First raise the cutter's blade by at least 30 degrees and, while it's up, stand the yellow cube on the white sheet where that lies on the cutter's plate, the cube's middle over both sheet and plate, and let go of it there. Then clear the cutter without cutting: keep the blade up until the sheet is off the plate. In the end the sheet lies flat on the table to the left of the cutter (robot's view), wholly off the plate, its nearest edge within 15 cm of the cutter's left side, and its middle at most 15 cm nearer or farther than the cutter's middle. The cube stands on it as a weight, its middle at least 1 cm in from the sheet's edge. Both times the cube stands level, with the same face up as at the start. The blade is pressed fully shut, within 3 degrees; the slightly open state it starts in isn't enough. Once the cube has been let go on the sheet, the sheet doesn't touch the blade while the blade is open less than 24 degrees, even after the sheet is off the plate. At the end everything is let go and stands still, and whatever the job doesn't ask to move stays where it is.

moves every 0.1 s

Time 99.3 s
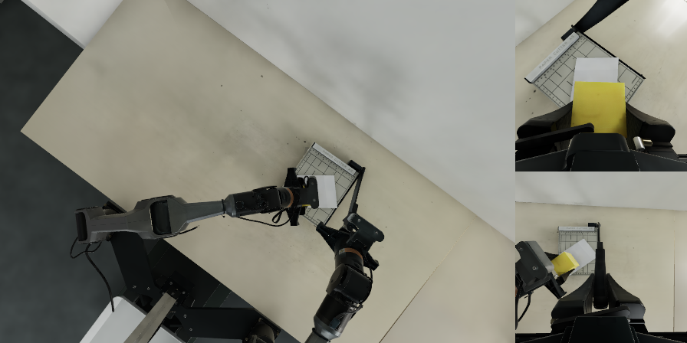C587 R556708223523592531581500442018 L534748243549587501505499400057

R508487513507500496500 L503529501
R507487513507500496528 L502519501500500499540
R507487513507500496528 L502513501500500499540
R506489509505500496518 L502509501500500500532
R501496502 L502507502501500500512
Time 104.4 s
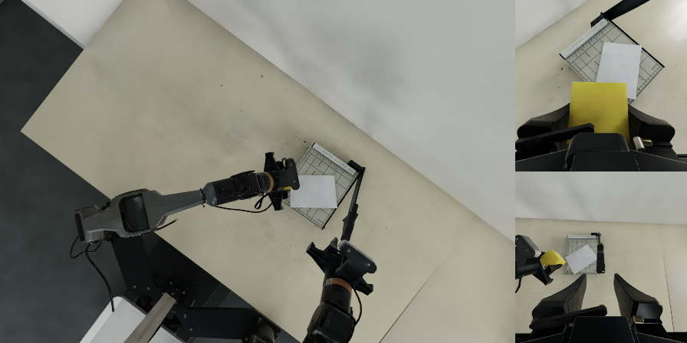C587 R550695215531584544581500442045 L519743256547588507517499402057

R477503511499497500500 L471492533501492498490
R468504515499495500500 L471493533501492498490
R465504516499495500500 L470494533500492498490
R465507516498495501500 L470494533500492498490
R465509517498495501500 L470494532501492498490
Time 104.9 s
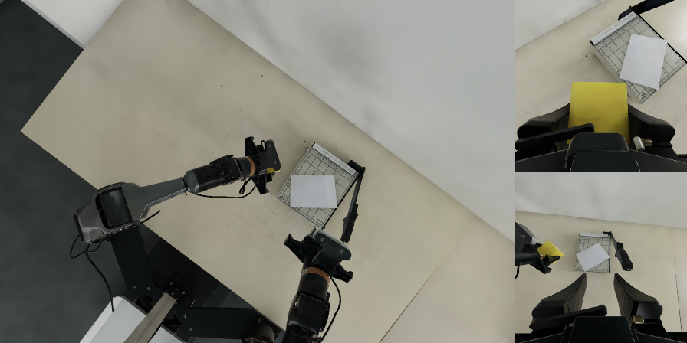C587 R537696222528584546586500448045 L506743269546588513528500404057

R468516518497494501500 L470494531501492498490
R471523519496493501500 L470495530500492498490
R478531519495491501500 L470495531500493498490
R483536519495490501500 L470495531500493498490
R489539517495489501500 L470495531500492498490
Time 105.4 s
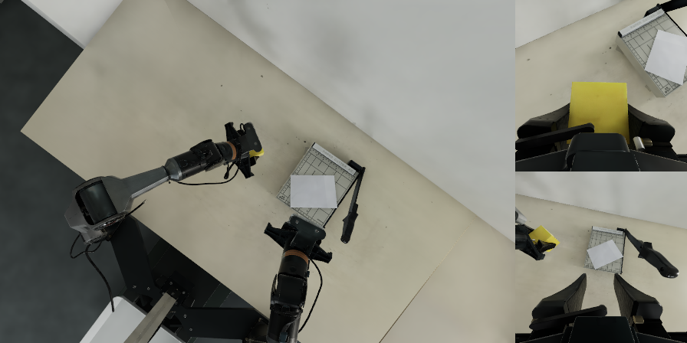C587 R527705229523586545591498458045 L493743280545588518538500408057

R493541516496488502500 L470495530501492498490
R496542515496487502500 L470495530501492498490
R498543514496487502500 L470495530500493498490
R500543514496488502500 L469496530500493498490
R500543513496488502500 L469496530500492498490
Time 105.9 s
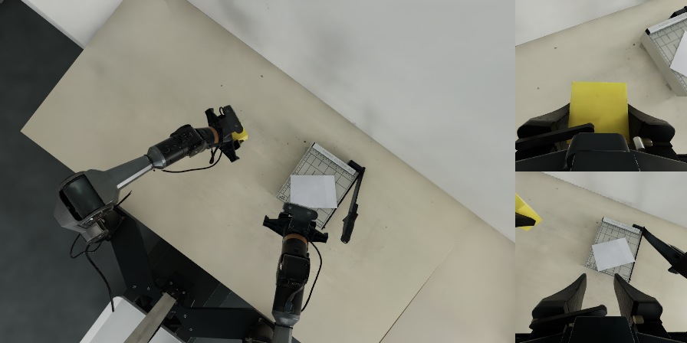C587 R525721234514589544597498474045 L481743292543587523548499412057

R501542513496488502500 L469496530501492498490
R501542513497488502500 L469496530501492498490
R501543513497488502496 L469496530501492499490
R501541512497489502500 L470496529500493499490
R500529508497492501500 L479496520500495499490
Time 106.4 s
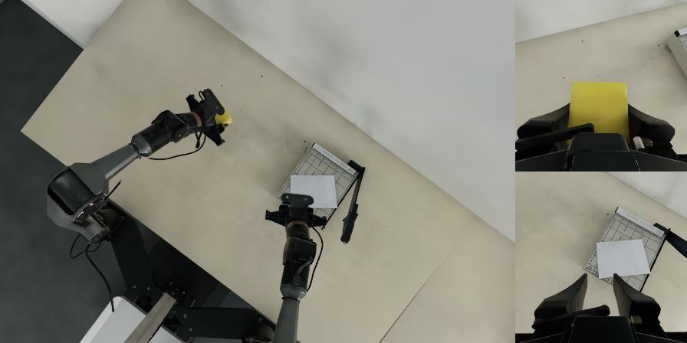C587 R525737239505591541600499490041 L469743304540587528557500418057

R500524507498494501500 L481496517500496498490
R501521506498495501500 L482496515500496499490
R501521506498495502500 L483496514500496499490
R501518506498495502500 L485496514500496499490
R501511505499497501500 L487496511500497499490
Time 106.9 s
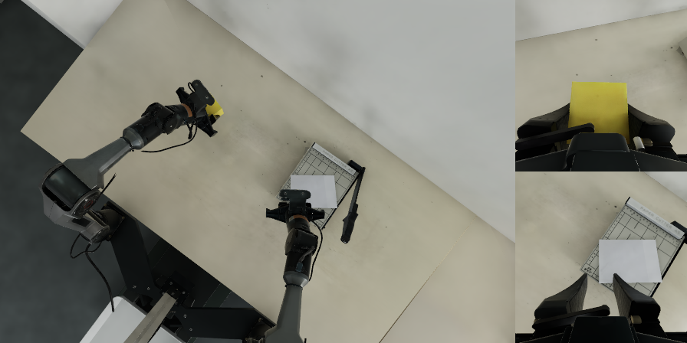C587 R525746240501592539600500498041 L463743309539587530561500421057

R501505504 L490496509
R502501503 L491497508500498499490
R501501503 L491497507
R501501503 L491497507500497499490
R501501503 L492497507
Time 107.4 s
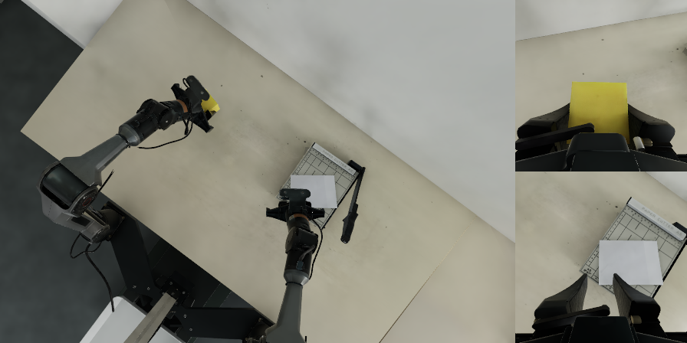C587 R525746241501592539600500498041 L460743312539587531563500422057

R501501502 L493497505
L495497503
L497497502
L498497501
L498497501
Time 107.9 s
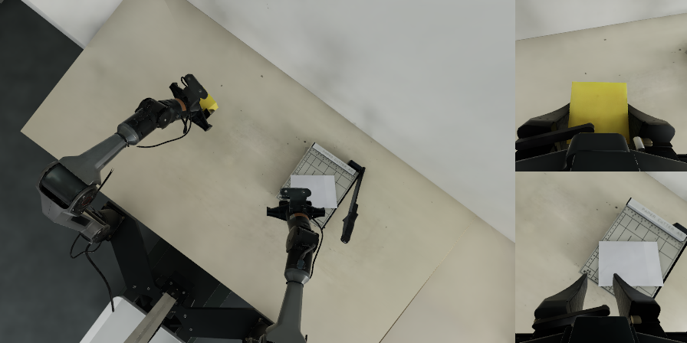C587 R525746241501592539600500498041 L459743313538587531564500423057

L498497501
L498497500
L499498500
hold
hold
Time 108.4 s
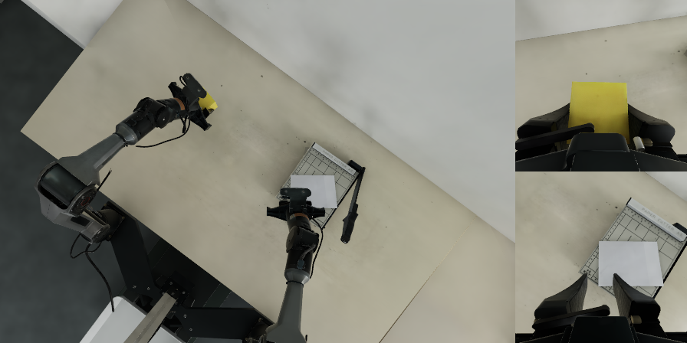C587 R525746241501592539600500498041 L458742313539587532564499423057

hold
R500513503
R500524506
R500523507
R499521507
R498519507
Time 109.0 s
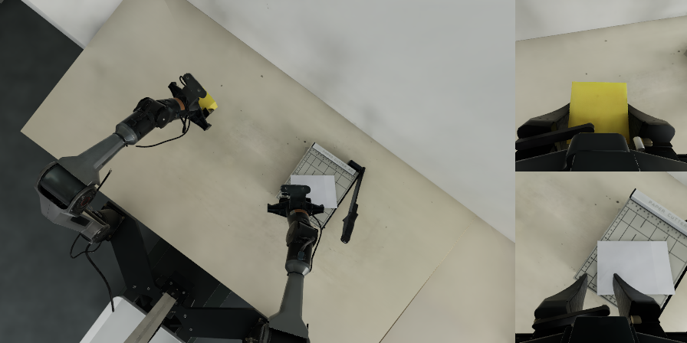C587 R526754243501592538600500498041 L458742313539587532564499423057

R498517506
R498511504501499500460
R498504503501499500460
R497503501500500500474
R497504499499500500493
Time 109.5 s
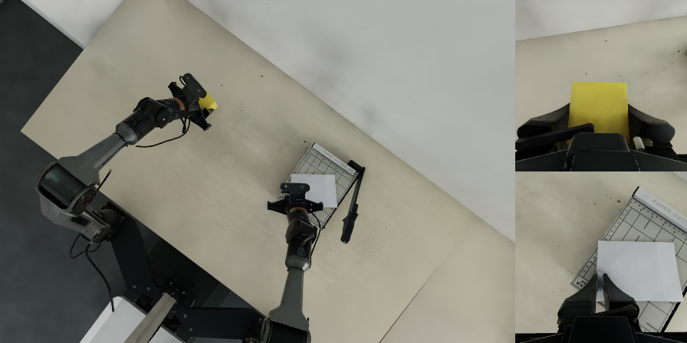C587 R526756245500592540600500498008 L458742313539587532564499423057

R498504499499500500493
R498503499500500500493
R497492500
R496481501
R496482501
R497484501
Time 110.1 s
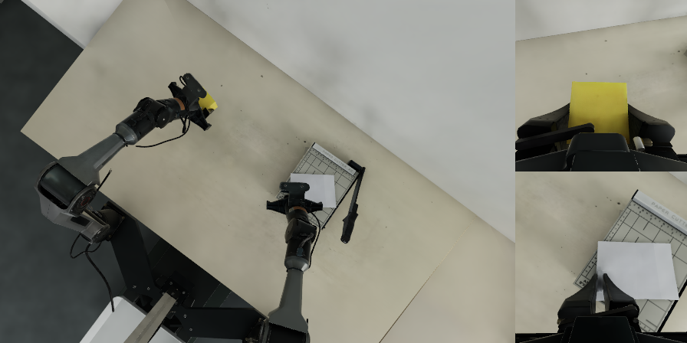C587 R525754245500592539600501497008 L458742313539587532564499423057

R498490500
R499493499
R499493499
R499493499
R499494500
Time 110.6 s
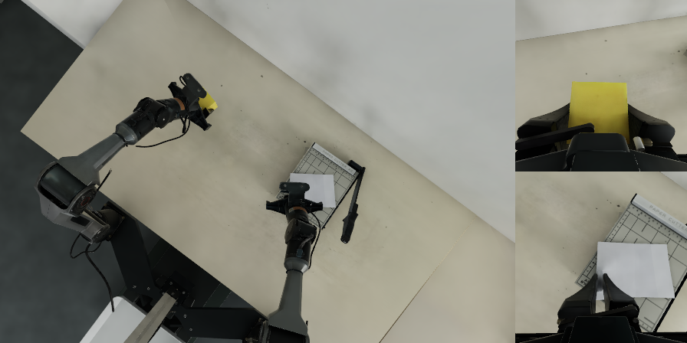C587 R525753245500592539600501497008 L458742313539587531564499423057

R499496500
R500498500
hold
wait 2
R490500508
R480500515
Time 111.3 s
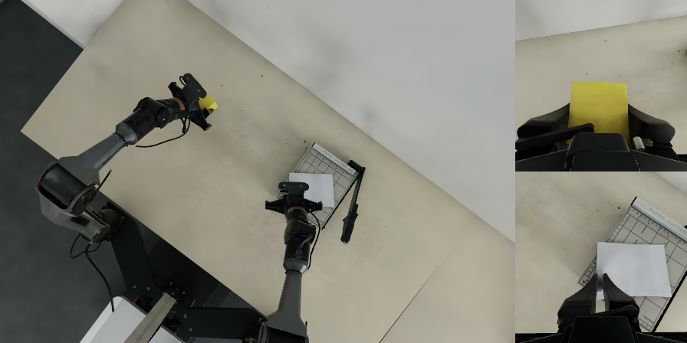C587 R524751247501592540600500498008 L458742313539587531564499423057

R471501520
R467504521
R467506521
R467506521
R467506521
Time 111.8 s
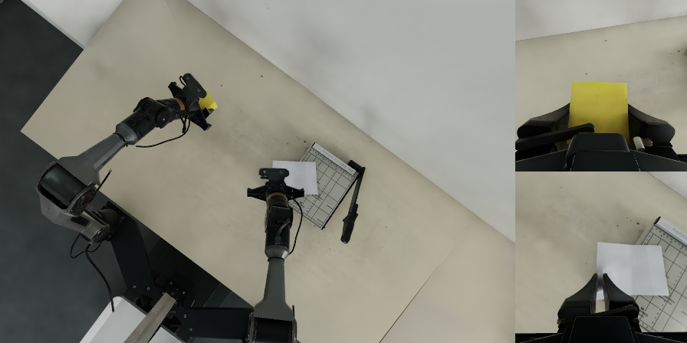C587 R510750256501591541600500498008 L458742313539587531564499423057

R467506521
R468507522
R468507522
R468511521
R469515520
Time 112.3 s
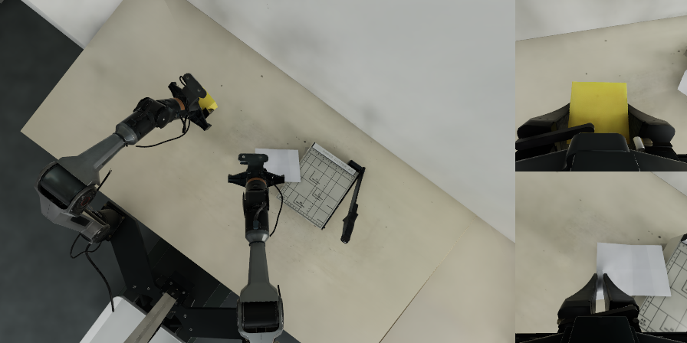C587 R496751266501591541600500498008 L458742313539587531564499423057

R470521519
R472525518
R474529517
R475531516
R479530514
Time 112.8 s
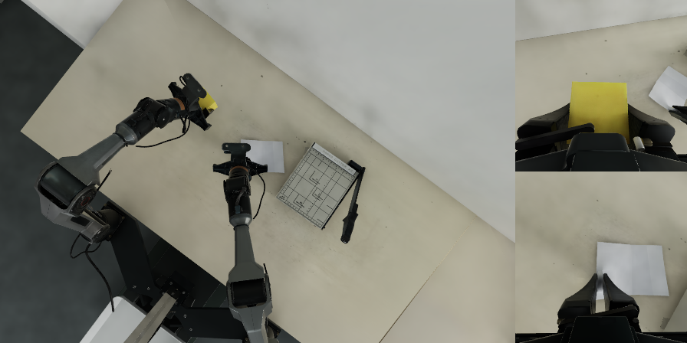C587 R484761274501592540600500498008 L458742313539587531564499423057

R482528511
R490519506498500500514
R496512502499500500513
R500506500499500500521
R501505499499500500512
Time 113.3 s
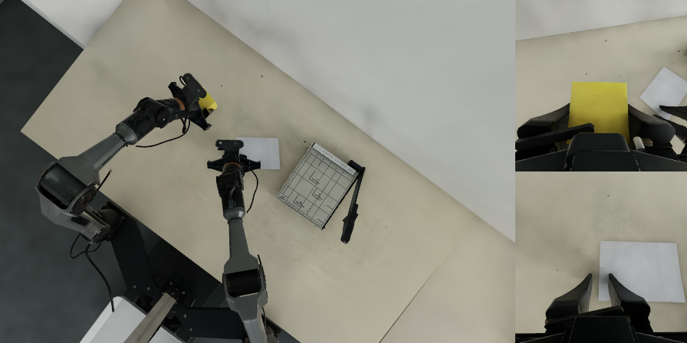C587 R480765276501592540600500498028 L458742313539587531564499423057

R501495495499500500506
R501484491
R505471487
R508461485
R514456483
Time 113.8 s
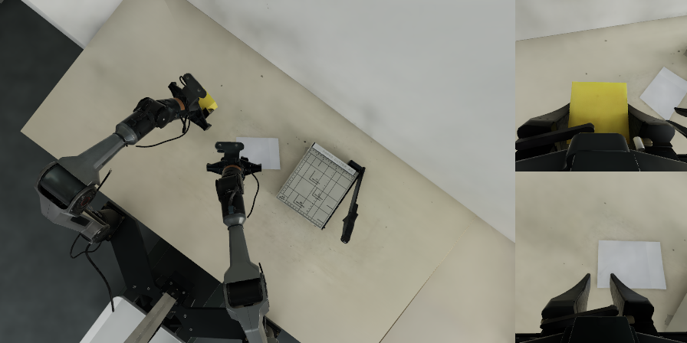C587 R481755273501592540600499498031 L458742313539587531564499423057

R520455482
R521461483
R519467484
R512482489
R506494492
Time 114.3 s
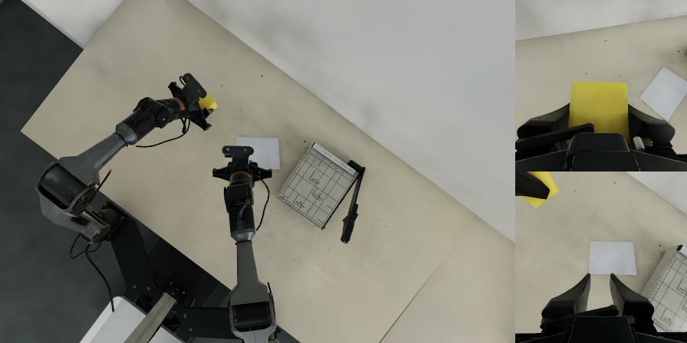C587 R488740269502592540600499498031 L458742313539587531564499423057

R502501495
R501503496
R501502497
R501502497
R501502498
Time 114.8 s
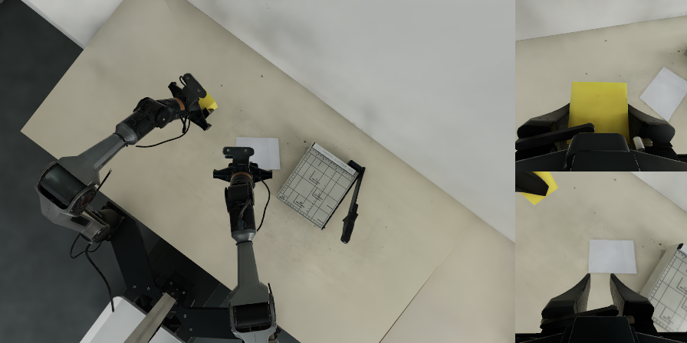C587 R488741268501592539600499498031 L458742313539587531564499423057

hold
hold
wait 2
R509494496501503499500 L509502492500503500490
R518488492502505499500 L518504484500505500490
R527482489503508499496 L527507477500508500490
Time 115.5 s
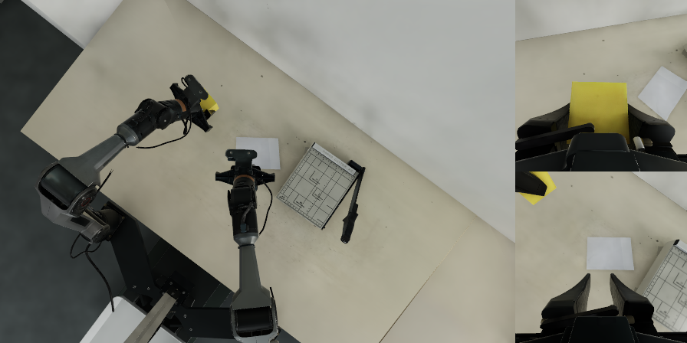C587 R491739265502592538600500496031 L460742311540587530562499422057

R533479489504509499500 L534508471500510500490
R535477489505510498494 L535510471500510500490
R535477489506510498500 L535512472500510500490
R535477489506509498500 L535513473500510500490
R535477490506509498500 L537511473501510499490
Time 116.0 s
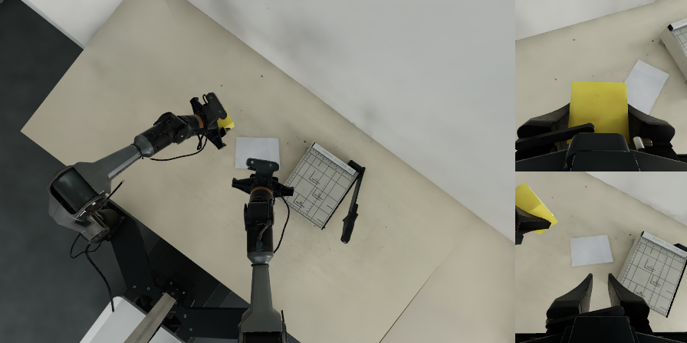C587 R505730259508591542599499483024 L473745299543587523550498414057

R535477490505509498494 L538509474501510499490
R535477489505510498494 L538509474501510499490
R535478488505510498494 L537509474501510499490
R536478487505510498500 L537510473501510499490
R536479487504510498500 L537510473501510499490
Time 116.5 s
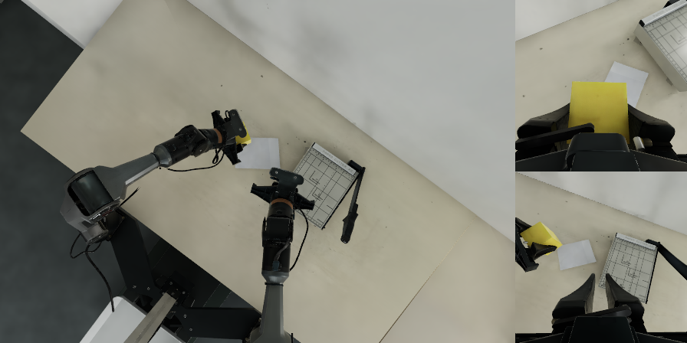C587 R519721254515588545596499471016 L486748288546587517538498407057

R536479487504510498500 L537510473501510499490
R535479486504509498494 L536513473501509499490
R535480484503509498495 L535516473501509499490
R535479484503510498500 L526524481500506499490
R535479484503510498500 L518531488501504499490
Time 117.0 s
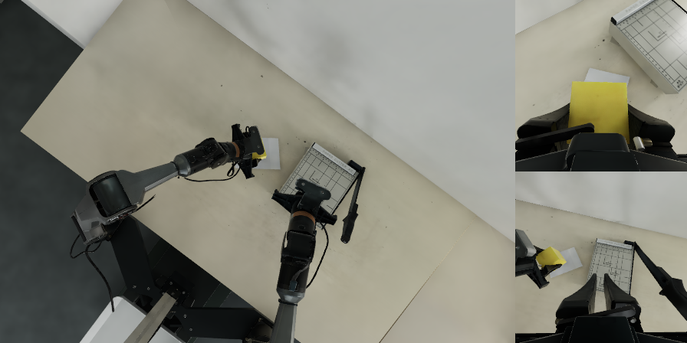C587 R533712248522585548591499459011 L498754278548587512527498404057

R535479484503510498500 L510529496
R536479485503509498500 L507525499
R536477485503509498495 L504517498
R536476486504509497495 L503510498
R535478485504508498493 L503507498500500500525
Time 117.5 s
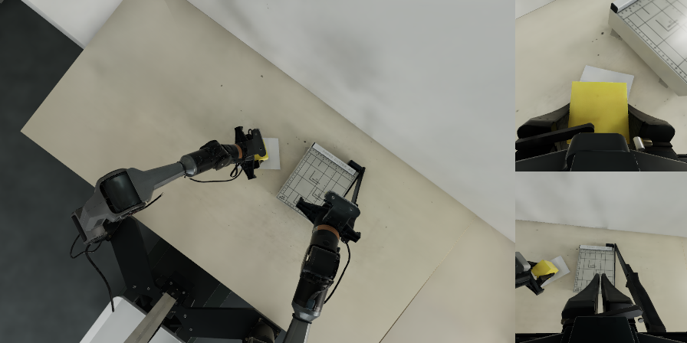C587 R548704241530583547584500446001 L499761278548587512526499404060

R535480484503507498500 L503505498500500500525
R535487481502504499500 L502505498500501500535
R533493479 L503505498500501500521
R520504476 L497494496500501500510
R507515475 L490483496
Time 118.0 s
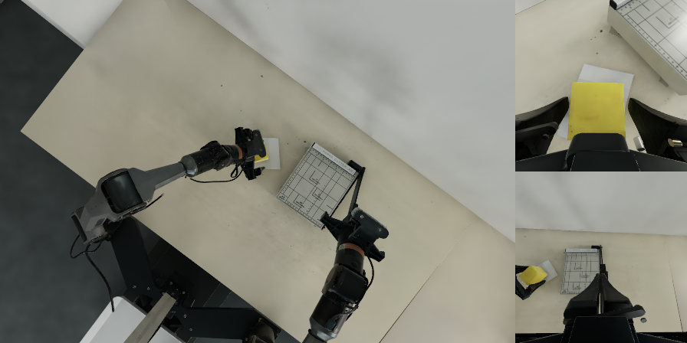C587 R560701231533582546581500442000 L499761277548587511526498403099

R494522477500500500500 L484469495
R488524479 L480459495
R491515488 L485469497
R490516489500500500500 L486468498
R489518488499500501500 L486465499
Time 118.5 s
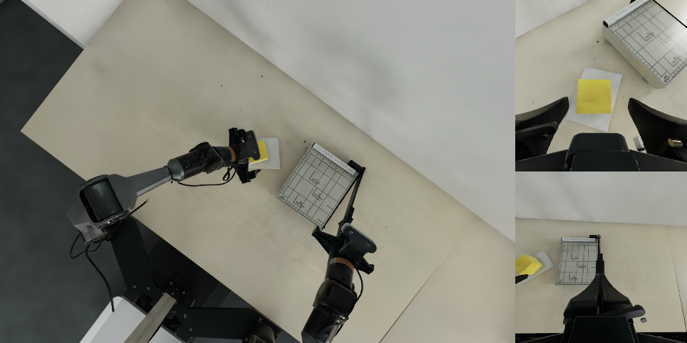C587 R556709222532583546582500442000 L495749275550586511525498403099

R490517488 L486467499
R489522486498500501500 L487466500
R487526485498500501500 L489465501
R486532483498500501500 L492473503
R486535483498500501500 L494482504
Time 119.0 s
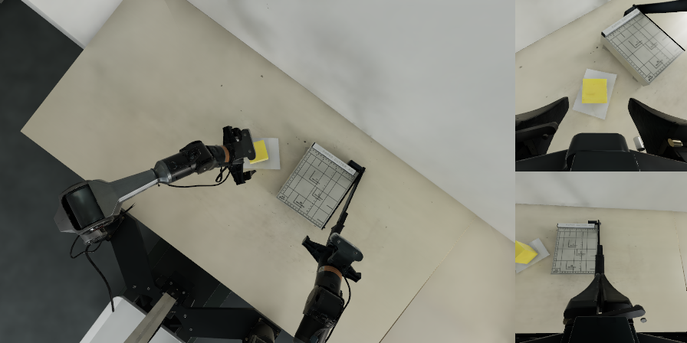C587 R550720214530585543582500442000 L492738274549587510524498403099

R487536484498500501500 L495491504
R488535486498500501500 L496494503
R489536488498500501500 L496494503
R490537489498500501500 L496494503
R491538490498500501500 L497495503
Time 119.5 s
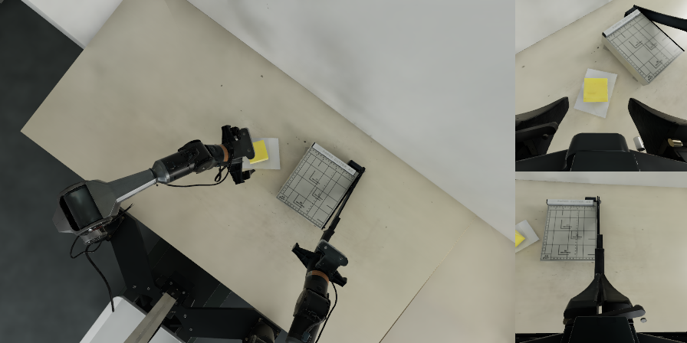C587 R545734207528588539581500442000 L491737274548587511525498403099

R492540492 L498496502
R493542493498500501500 L499498501
R494542495498499502500
R496538497
R497534499499499501500
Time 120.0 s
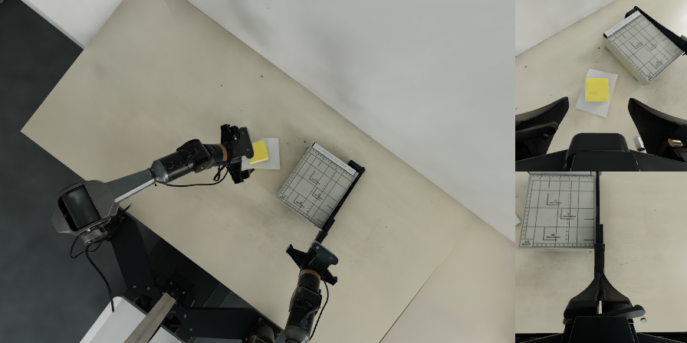C587 R542750203526590536581500442000 L491736274549587511525498403099

R498522501
R499512502
R497496499499500500514
R494484495498500501506
R493473492498500501516
